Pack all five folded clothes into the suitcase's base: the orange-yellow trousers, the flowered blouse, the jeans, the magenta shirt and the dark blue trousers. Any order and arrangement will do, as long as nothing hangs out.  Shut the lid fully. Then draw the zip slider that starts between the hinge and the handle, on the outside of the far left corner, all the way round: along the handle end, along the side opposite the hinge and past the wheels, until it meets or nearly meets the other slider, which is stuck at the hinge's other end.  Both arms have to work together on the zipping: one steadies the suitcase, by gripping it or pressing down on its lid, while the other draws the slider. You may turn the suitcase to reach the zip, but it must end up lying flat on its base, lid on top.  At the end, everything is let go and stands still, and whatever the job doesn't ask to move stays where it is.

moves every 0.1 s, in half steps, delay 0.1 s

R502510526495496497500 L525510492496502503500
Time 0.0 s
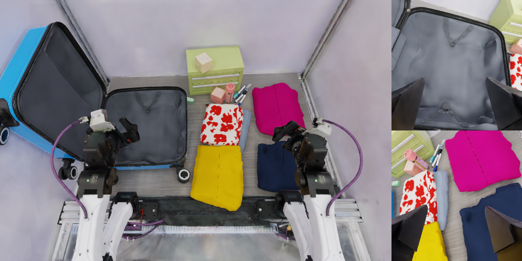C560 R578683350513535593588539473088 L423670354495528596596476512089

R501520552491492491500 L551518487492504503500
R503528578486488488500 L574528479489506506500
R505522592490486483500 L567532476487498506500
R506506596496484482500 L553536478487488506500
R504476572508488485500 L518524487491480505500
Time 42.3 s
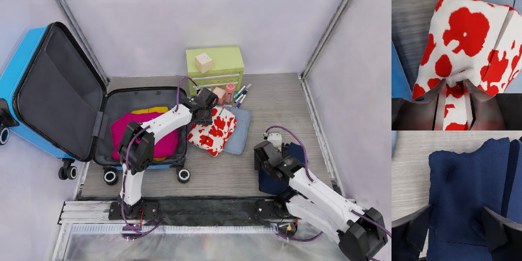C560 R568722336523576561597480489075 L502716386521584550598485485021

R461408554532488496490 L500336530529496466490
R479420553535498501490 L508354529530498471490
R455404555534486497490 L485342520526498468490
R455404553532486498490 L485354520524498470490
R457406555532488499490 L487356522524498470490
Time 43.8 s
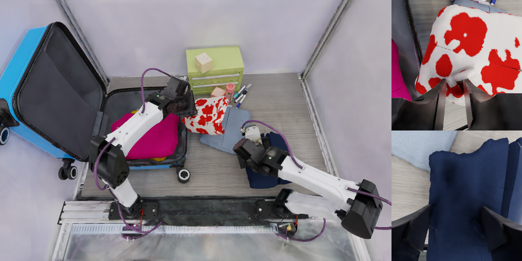C560 R549711340511574567596475512074 L488693383539576553591460490021

R484434543529498504490 L427450524524492515490
R487448536525500505490 L427454526524492515490
R493466523519500503490 L425454527525492517490
R498480512510500503490 L421456527525490517490
R499492506 L423456529525490517490
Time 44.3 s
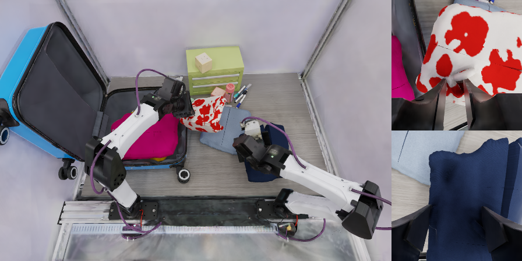C560 R547702345510565575596475510074 L485692382541575552590458490021

L429458528525490517490
L437456529525490517490
L445454526524492515490
L453450525524492513490
L459446524524492511490
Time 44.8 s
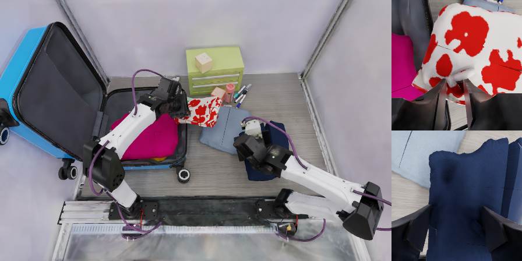C560 R547702345509564576596475510074 L479694383536577554593464490021

L471444520521492505490
L500446512518500496490
L515456508513504492490
L519470507509504493490
L521480507505504491490
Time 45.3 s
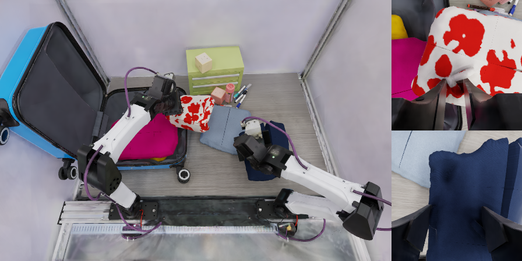C560 R547702345509564576596475510074 L473689385529574561595470492021

L519484507505504491490
L515486508505502493490
L513492506503502493490
L513494504501502494490
L512496502
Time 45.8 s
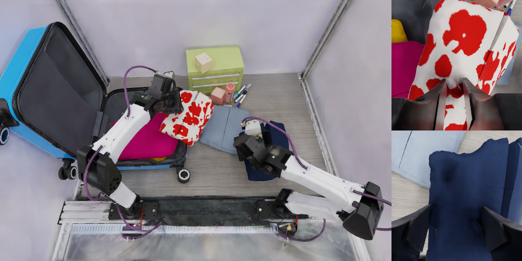C560 R547702345509564576596475510074 L474687386530572562594469491020

L508498501
L504504499
L502506500
L500506498498498500488
L498508498498498502492
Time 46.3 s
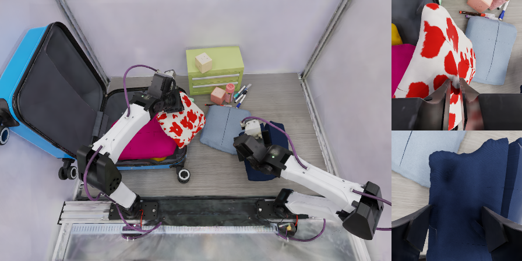C560 R547702345509565576596475510074 L475686386533571562593466490009

L496508499498498502492
L496508499498498502492
L494508501
L494508501
L496508501
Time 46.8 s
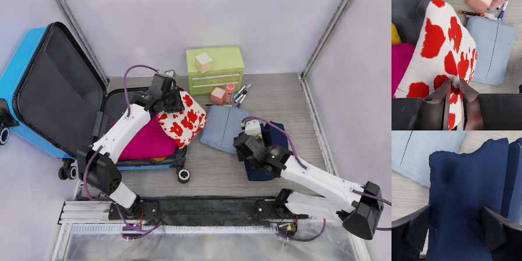C560 R547702345509565576596475510074 L476686386533571562593466490009

L496508499
L496508499
L496508499
L496506499
L479504497
L459502494
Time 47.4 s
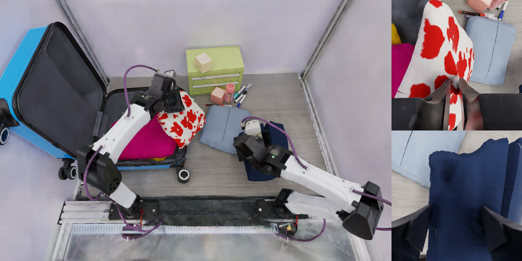C560 R547702345509565576596475510074 L476686386533571562593466490009

L438500489498496502492
L419488485
L414476480504500501492
L416472476504502499492
L417482471
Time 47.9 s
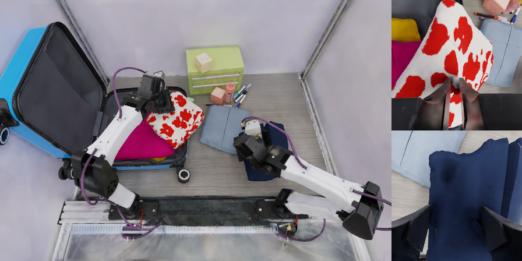C560 R547702345509565576596475510074 L460686387527571565594466497009

L421494471498506500492
L419506469498506500492
L421512467498506500492
L441510468498508500492
L443510472500510500492
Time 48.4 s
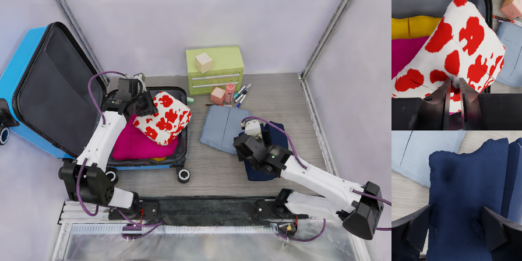C560 R547702345509565576596475510074 L443688384523572565594467502009

L442516474502510498492
L450516475502510498492
L449526479502508502492
L453530482505510505492
L466524487505510505492
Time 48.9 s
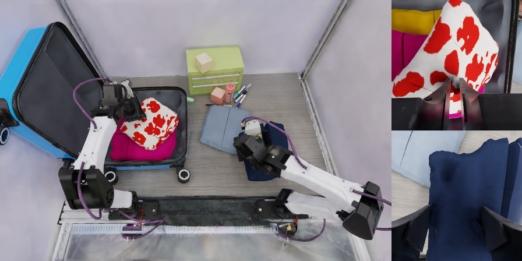C560 R547702345509565576596475510074 L432694381522573564595468504009

L462536487504510518492
L467538493506510527492
L473534494506510527492
L469536494504506530492
L468540490502506532492
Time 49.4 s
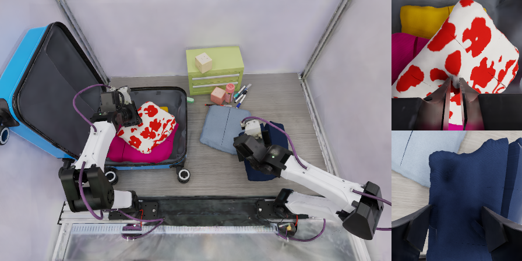C560 R547702345509565576596475510074 L427700381517574565597475502009

L468546488501504534492
L470544486499504533492
L471538484494504529492
L469538480492504527492
L468540476490504528492
